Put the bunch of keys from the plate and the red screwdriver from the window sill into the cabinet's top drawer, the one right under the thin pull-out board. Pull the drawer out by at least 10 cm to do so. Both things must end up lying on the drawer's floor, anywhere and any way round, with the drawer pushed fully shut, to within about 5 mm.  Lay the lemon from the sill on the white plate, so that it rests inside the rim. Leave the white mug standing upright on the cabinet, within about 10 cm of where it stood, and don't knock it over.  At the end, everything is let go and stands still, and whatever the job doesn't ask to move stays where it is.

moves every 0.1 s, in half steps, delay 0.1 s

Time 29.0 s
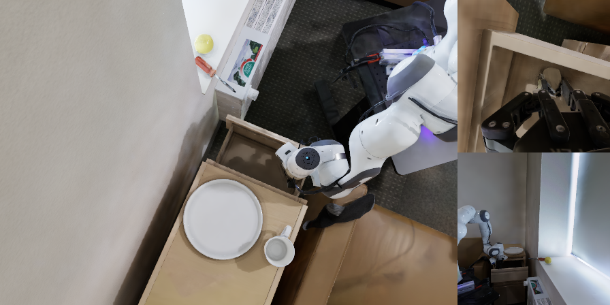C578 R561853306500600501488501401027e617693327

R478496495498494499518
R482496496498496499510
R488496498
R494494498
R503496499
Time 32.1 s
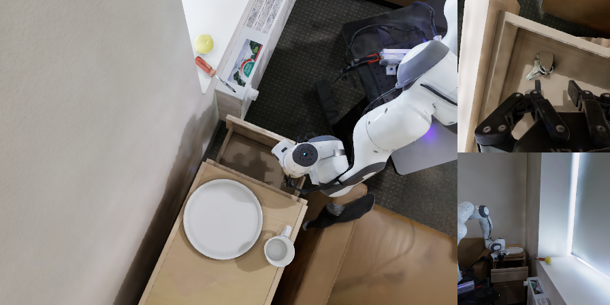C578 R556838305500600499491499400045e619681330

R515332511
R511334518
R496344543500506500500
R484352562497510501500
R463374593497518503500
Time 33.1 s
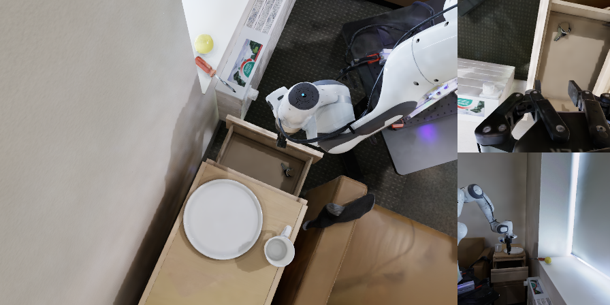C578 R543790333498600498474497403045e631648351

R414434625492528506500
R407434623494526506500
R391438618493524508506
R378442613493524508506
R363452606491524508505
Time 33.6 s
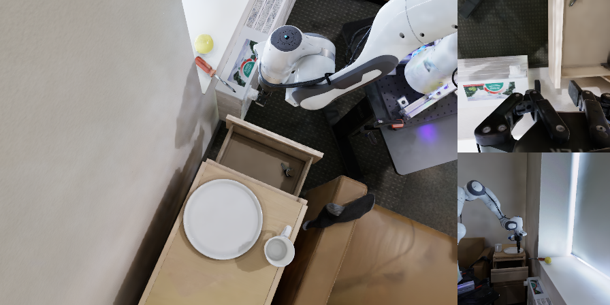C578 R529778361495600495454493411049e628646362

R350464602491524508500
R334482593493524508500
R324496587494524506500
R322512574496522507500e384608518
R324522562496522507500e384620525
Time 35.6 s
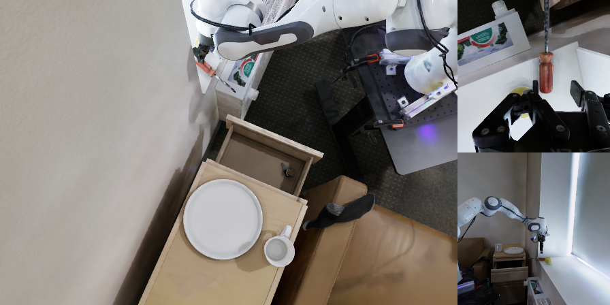C578 R483779393487599491432484428051e600672373

R502496501
R503496499
R504498499
R504498499
R504498499
R504498499
R504498499
R504498499
R504506499
R504514499
R504536499500496500500
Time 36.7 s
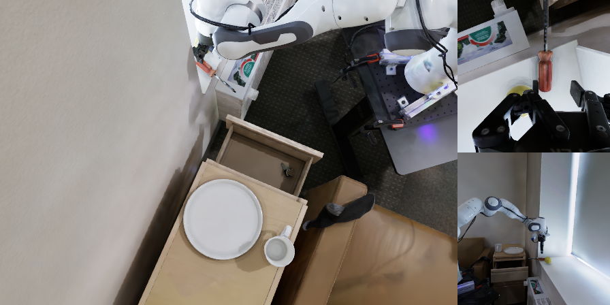C578 R482779393487599491432484428051e600673373

R504558499
R499572502
R492580504504498501500
R486578504
R480572504
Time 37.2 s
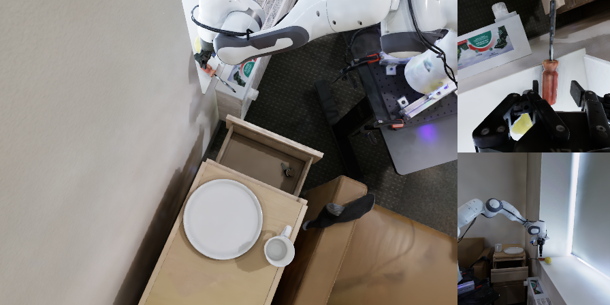C578 R484788391489599489433485427051e598676373

R475560504503498505500
R473548504502500507500
R473538506502500507500
R475532506503500505500
R477522507503500505500
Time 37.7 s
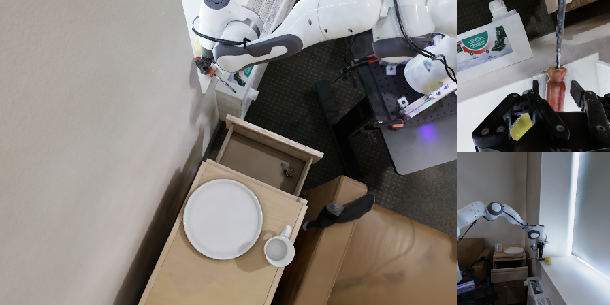C578 R484797391489599489434485427051e596681374

R479516508503500505500
R479512506503500505500
R481508506503500505500
R482508504503500505460
R484510505503500505460
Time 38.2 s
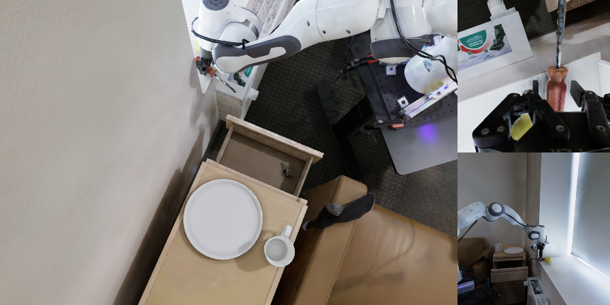C578 R483799391489599489434485427051e595683374

R485510506503500505460
R490508505503500503463
R495506503502500501472
R497506501502500501472
R499506502502500501472
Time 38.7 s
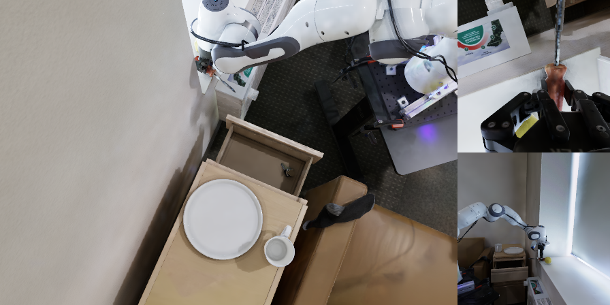C578 R481799391487599490434484426029e595684374

R499506502
R499506502
R499506502
R499506502
R499506502
R499506502
R499506502
R499506502
R499506502
R499506502
R499506502
R501506503
R504506501
R506506502
R506506502
R506506502
R506506502
R506494500
R506484500
R511456499
R518430497
R540396486
R565368475501496496490
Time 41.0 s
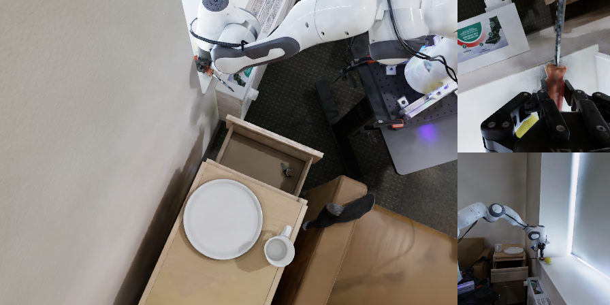C578 R480797391486599491435483426029e596683373

R615378452503490492490
R657398432506482489490
R684430409506478487490
R692452397508476488490
R676472375508474488490
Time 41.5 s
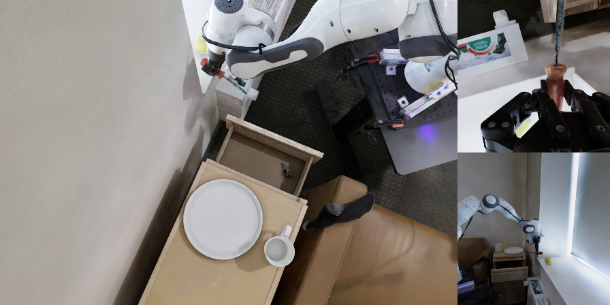C578 R489784383486599492440486422029e604668367

R655482362508472490490
R619490350509474491490
R588494344509476491490
R563504342511478491490e532490460
R546512342511478493490e516506459
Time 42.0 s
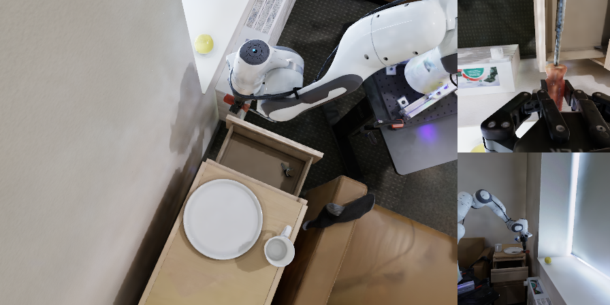C578 R510785353492600496455493411029e616658356

R531536367511482493490
R517558392510486495490
R508582431508492496490
R501598458508498496490
R497608484505502497490
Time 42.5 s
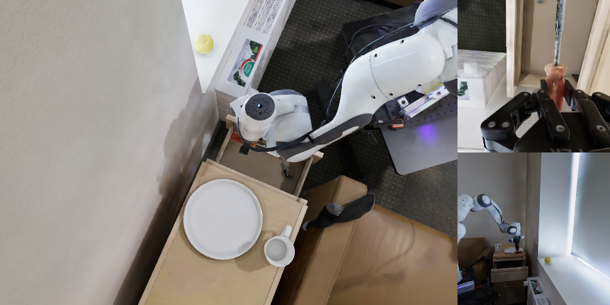C578 R517797325496600499469498405029e615666346

R496610494
R494608498
R492606497
R494604494
R492606491
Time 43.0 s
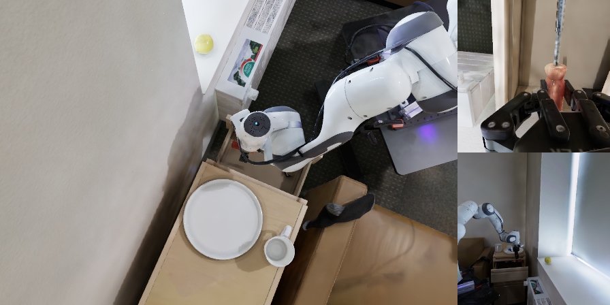C578 R517822324496600502469501405029e608682342

R491606489
R491606489
R489588488
R487572489
R485550489
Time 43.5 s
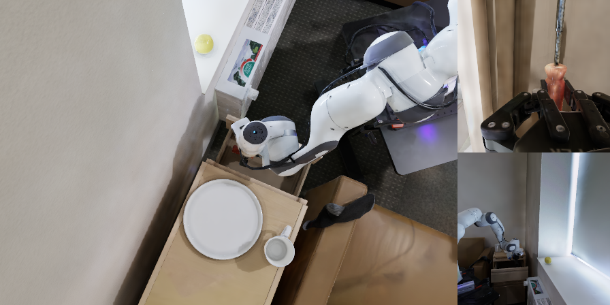C578 R518845324497600502469501405029e603699341

R485534487
R487522487
R489514488
R491500489
R494498492
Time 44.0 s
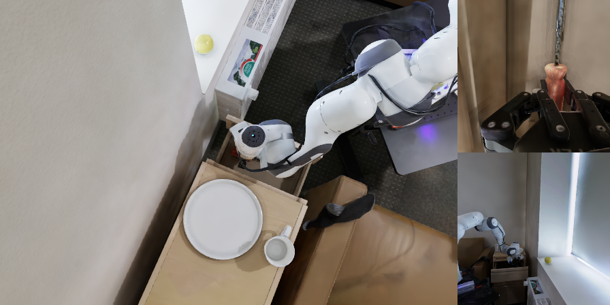C578 R517853324496600502469500405029e602708342

R500498494499504497518
R502498494499504497518
R504498495499504497518
R502496494499504497510
R500490494
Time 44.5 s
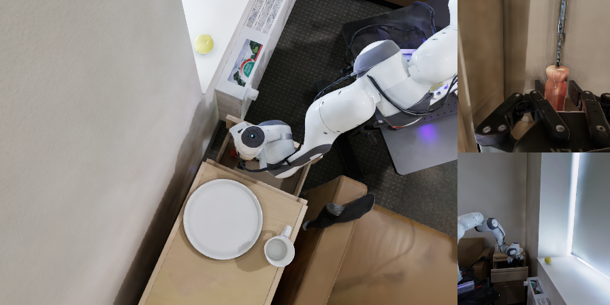C578 R516855323496600501469500405046e601710342

R499486496
R501488498
R504490499
R508492501
R508492501
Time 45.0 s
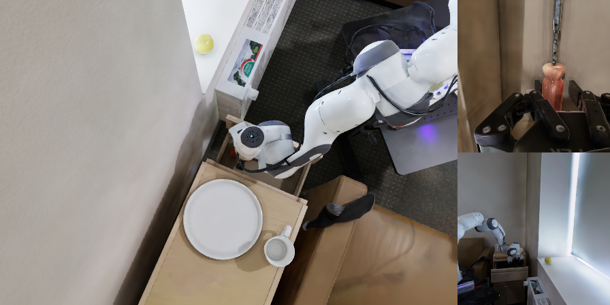C578 R515854323495600501468499405046e601710342

R508492501
R506494502
R506496502
R505498504
R505500504
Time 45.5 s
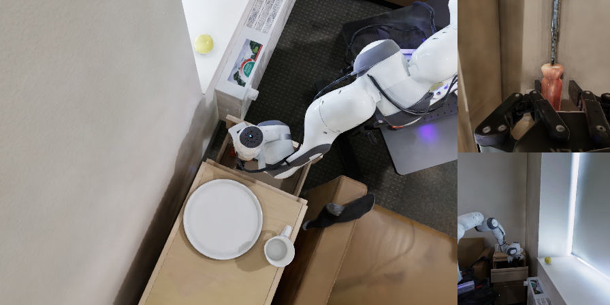C578 R516853322497600501468500405046e601709342

R505500504
R503500503
hold
hold
hold
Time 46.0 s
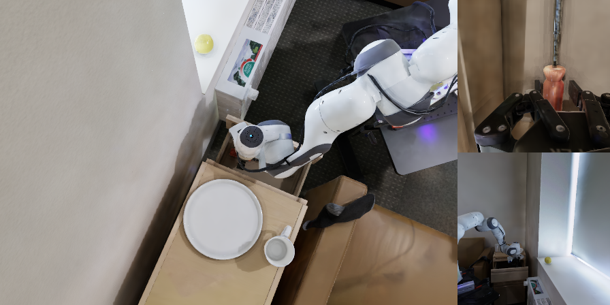C578 R516853323497600501467500405046e601709342

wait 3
R500490500
R498480499
R498450499
R500422500
R504392501501488504500
R507372504500478506500
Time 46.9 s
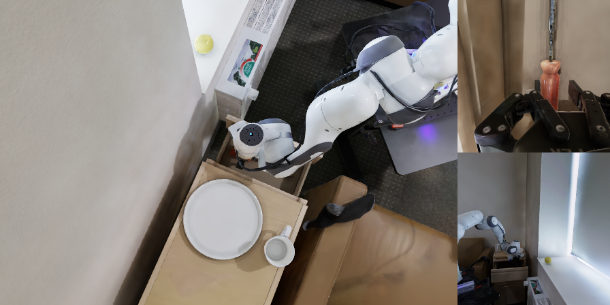C578 R515847322496600500467499406046e602703343

R513362511499458515500
R515362518499442521500
R530374537497432527500
R545386555496428526500
R561418582493426527500
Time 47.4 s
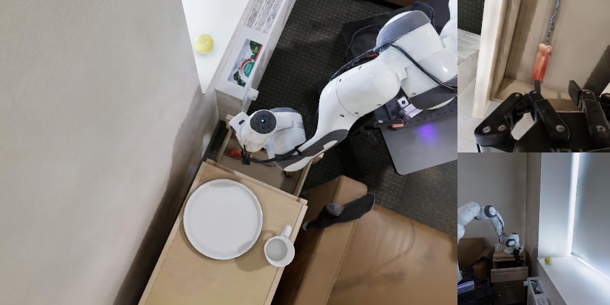C578 R514825322488599496491494401046e605684345

R571442604495426528500
R575464616495424528500
R576478620496424530500
R573488617494426530500
R570494614494426532500
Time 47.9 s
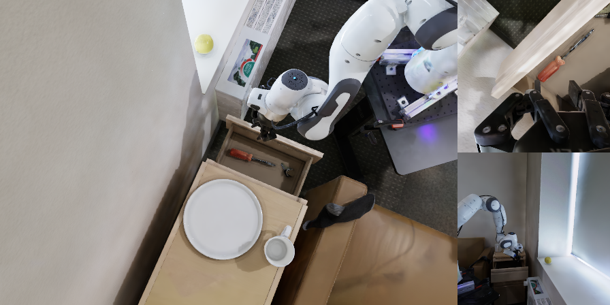C578 R527815340476595480543492410046e604667375

R559522602493438527500
R549550586494450523500
R525590551494470517500
R505618516496484513500
R488636492497494509500
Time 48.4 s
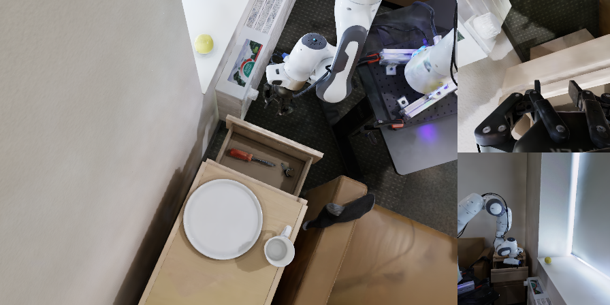C578 R540820358474591468572496431046e604671407

R477646488497498508500
R466636489500500506500
R460624489502500507500
R456596485504502508500
R456572481504502506500
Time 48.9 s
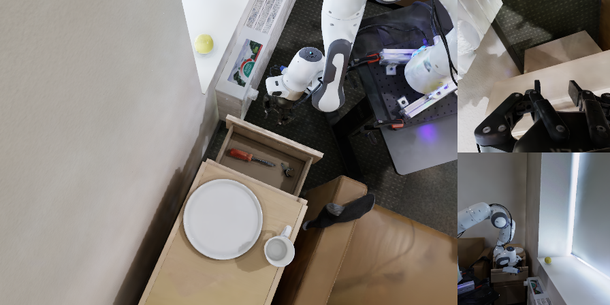C578 R541839354474590465574494433046e597689409

R457552477504502506500
R459538478504502506500
R461532479505504504500
R465530480506506502500
R462530468506508502500
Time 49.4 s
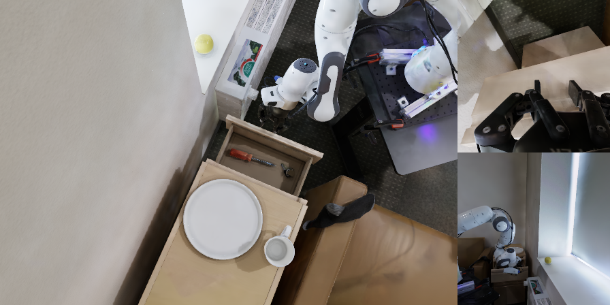C578 R537843347473589464576496435046e594695404

R455528451504508501500
R446526427504508501500
R439526410502508501500
R435526398502508501500
R432526393503506499500
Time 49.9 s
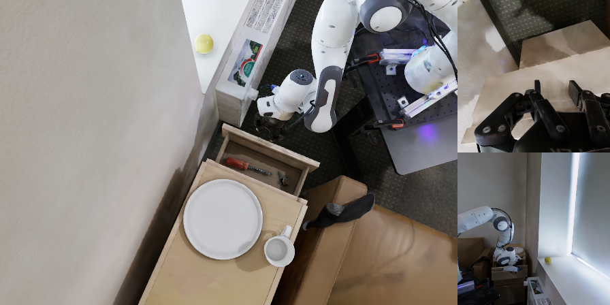C578 R533843337473590465575497434046e592696393

R432526393503506499500
R434528394503506499500
R435528398502508501500
R435528403502508501500
R444528420500506500500
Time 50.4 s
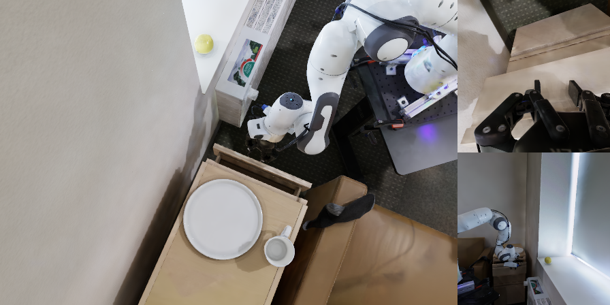C578 R524843317473590466575497434046e591698377

R451528437500506500500
R458530455502506501500
R463530467502508501500
R465530472502508501500
R466530474503508499500
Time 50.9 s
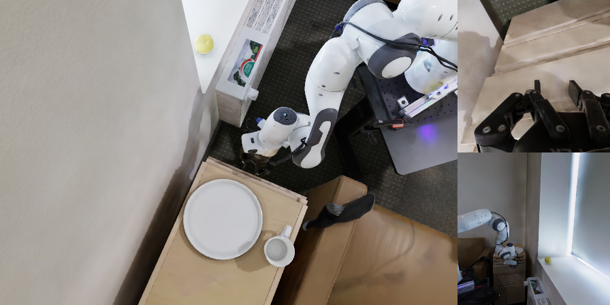C578 R520843306473590465576497435046e592701368

R466530474503506499500
R468528477502506501500
R470528482502506501500
R472528489502508501500
R475526487502508501500
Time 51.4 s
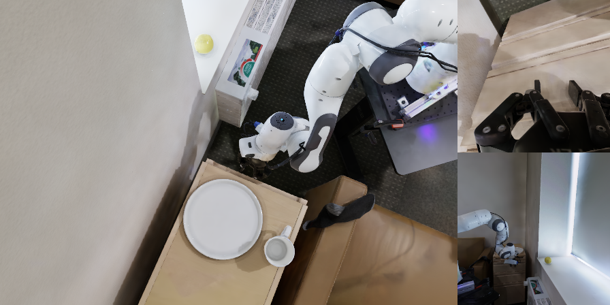C578 R518843303474590465576497435046e592702365

R475524487501508503500
R477522486501506503500
R477522486501506503500
R500500500500500500500
R500500500
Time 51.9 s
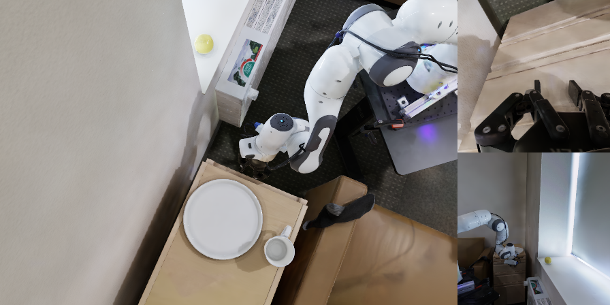C578 R519844303474590466575497434046e592703365

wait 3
R496498501
R495498503
R501494511
R504488520
R513474544
R521462570
R521434602502500501500
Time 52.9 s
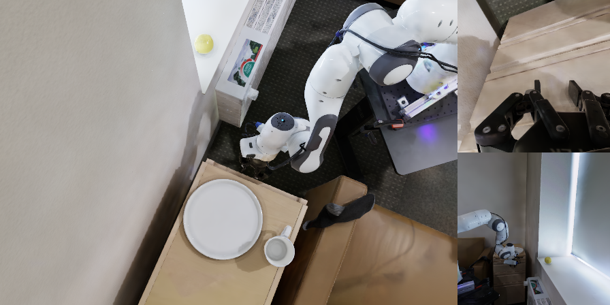C578 R520844304474590466575496433046e592701366

R521412621504500499500
R514384635507502498500
R512364641508504496500
R516352642509504492500
R522350644509502491500
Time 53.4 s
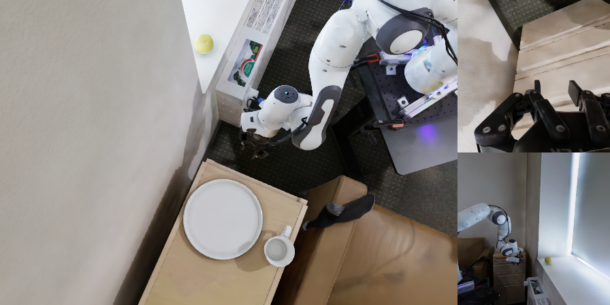C578 R518828324472591468571497429046e594685379

R524350645509502491500
R524354645511502491500
R524356645511504491500
R520358642511504491500
R514360642511504491500
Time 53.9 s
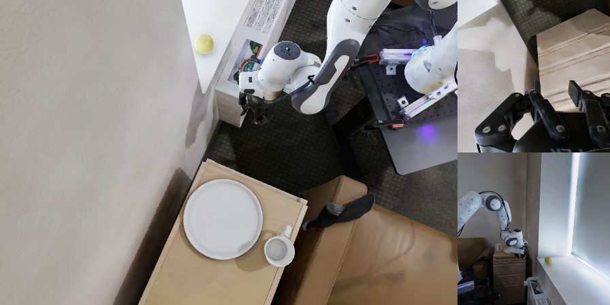C578 R517802349474593473567497426046e607662392

R507364644509504491500
R491374649509504491540
R475384650509506492540
R446404649506506494540
R423420649506506494529
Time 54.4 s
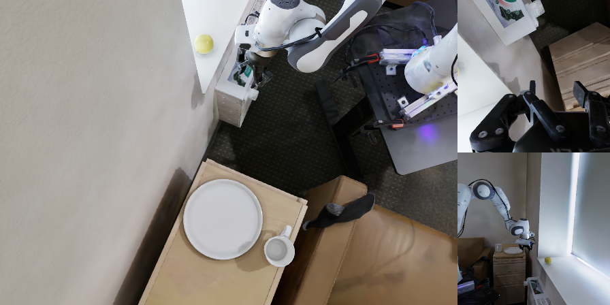C578 R516780373478595479563498423059e621648397

R398446649506506494520
R379468647506506494510
R369490640506506494500
R365508634506506494500
R377532609504504493500
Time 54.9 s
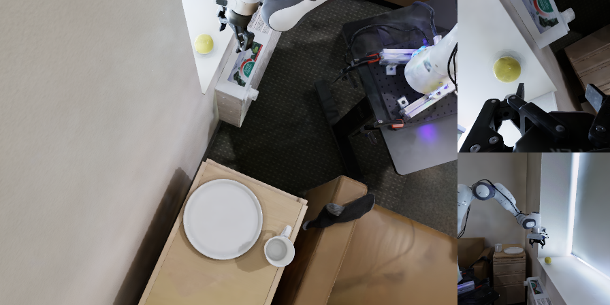C578 R499766401480597485558499418088e619651402

R391550588504502495500
R418556557
R440554535
R461538523505496497500
R474520521505496497500
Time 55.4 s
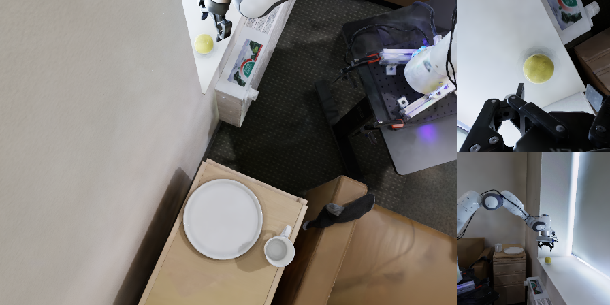C578 R486773412481597485555498417088e608664407

R482508522505498497500
R487502525507498498500
R492504525507498498500
R494506525507498498500
R494506519
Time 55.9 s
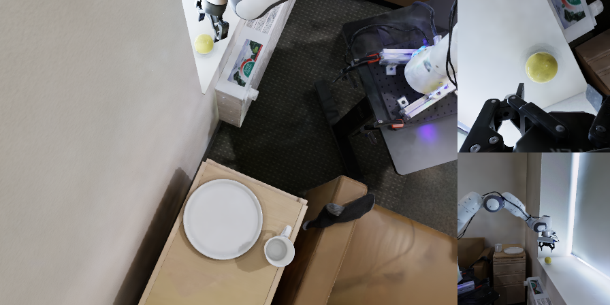C578 R484774412481597485556498417088e606667407

R494506513
R496504505
hold
hold
hold
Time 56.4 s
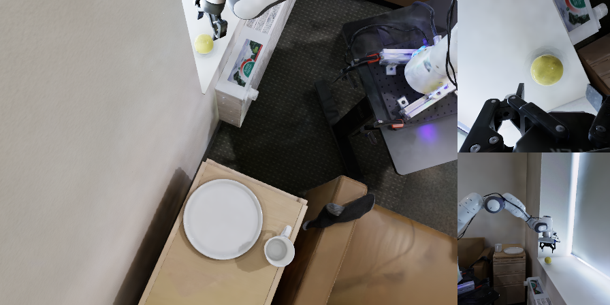C578 R483775414482598487556499417088e605669407

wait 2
R500508500
R496518499
R490546499
R482568496
R476580496
R472582495
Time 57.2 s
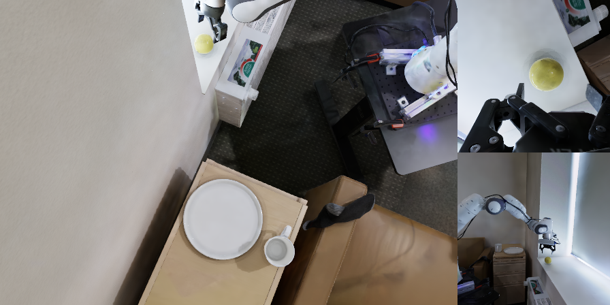C578 R483780414484598487557498418088e603672407

R468578496
R466572495500500506500
R468562496500502506500
R470554496499502508500
R473542499501502509500
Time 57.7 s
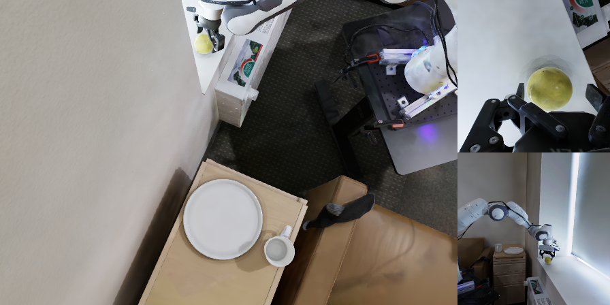C578 R481794412486598486557497418088e599681406

R475532500502502507500
R478518501502502507500
R480508502500502506500
R484502503500502506500
R486502504500502506500
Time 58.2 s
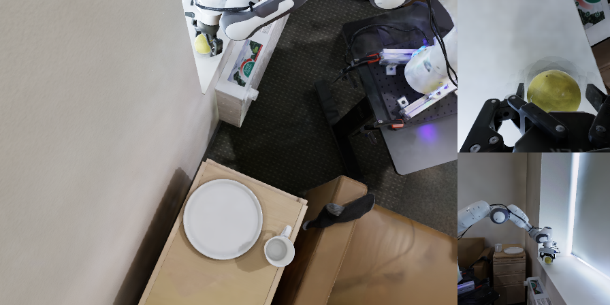C578 R479799411485598487557498418088e597685406

R489502503500502506460
R489504503500502506460
R491504501501502504460
R496504501499500502460
R498502499499500502460
